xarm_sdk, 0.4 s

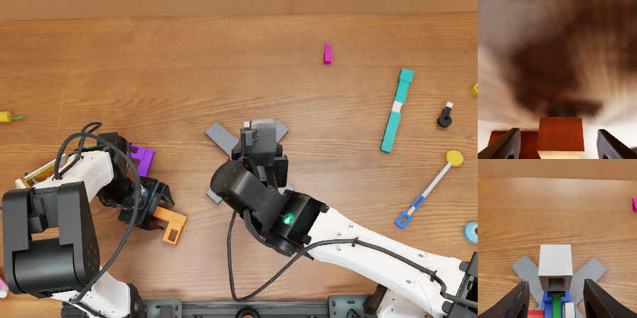R 306 0 205, 87 6 -50, 7 -100 -1, 40. L 214 196 19, -19 -47 -86, 93 -36 0, 55. Camera 21 36 913, 34 -1 -94, -2 -100 0
right.set_servo_cartesian([306.5, 0.2, 205.1, -179.1, -60.2, 3.1])
right.set_gripper_position(354)
left.set_servo_cartesian([213.9, 196.1, 18.9, -179.8, 30.3, 68.8])
left.set_gripper_position(482)

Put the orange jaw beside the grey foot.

right.set_servo_cartesian([306.5, 0.4, 205.0, -179.0, -60.2, 3.0])
right.set_gripper_position(358)
left.set_servo_cartesian([214.8, 196.6, 18.8, -179.7, 30.4, 68.5])
left.set_gripper_position(127)
